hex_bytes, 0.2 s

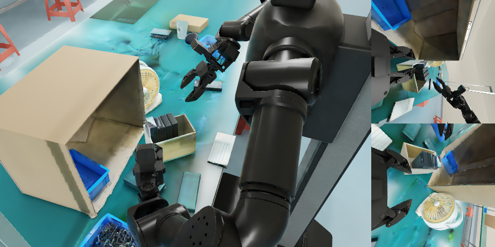R -10 714 921, -68 72 -15, -21 1 98, 87. L -118 699 623, -12 24 96, 99 0 12, 30. Camera 872, 0 69 73, 100 0 0

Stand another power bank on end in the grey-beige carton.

7A08B18007E47598360CE800800800800800800AE1
